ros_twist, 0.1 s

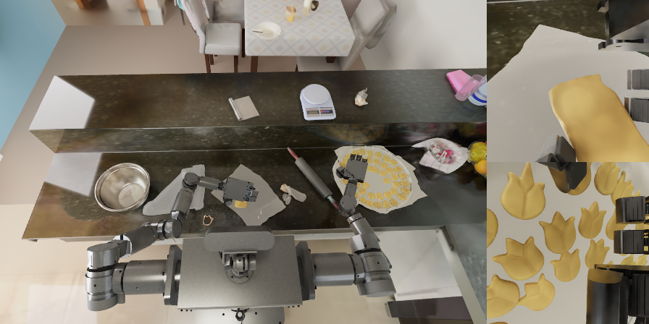R 540 -613 41, 24 -15 -96, -56 79 -26, 40, tips -59 -66 136, -68 -114 135, -44 -131 133, -6 -90 63. L 434 -22 25, 39 9 -92, 20 -98 -1, 67, tips -59 74 135, -70 148 128, -49 175 130, -11 105 33. Camera -102 6 1257, 50 -3 -86, -4 -100 2

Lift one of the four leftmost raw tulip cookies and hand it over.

right_twist: {linear: {x: -0.092, y: -0.025, z: 0.006}, angular: {x: 0.02, y: 0.00, z: 0.10}}
right_gripper: {position: 0.042}
right_thumb: {thumb_x: 0.000, thumb_y: 0.000, thumb_z: 0.000}
right_index: {index_x: 0.000, index_y: 0.000, index_z: 0.000}
right_middle: {middle_x: 0.000, middle_y: 0.000, middle_z: 0.000}
right_ring: {ring_x: 0.000, ring_y: 0.000, ring_z: 0.000}
left_twist: {linear: {x: 0.000, y: 0.000, z: 0.000}, angular: {x: 0.00, y: 0.00, z: 0.00}}
left_gripper: {position: 0.067}
left_thumb: {thumb_x: 0.000, thumb_y: 0.000, thumb_z: 0.000}
left_index: {index_x: 0.000, index_y: 0.000, index_z: 0.000}
left_middle: {middle_x: 0.000, middle_y: 0.000, middle_z: 0.000}
left_ring: {ring_x: 0.000, ring_y: 0.000, ring_z: 0.000}
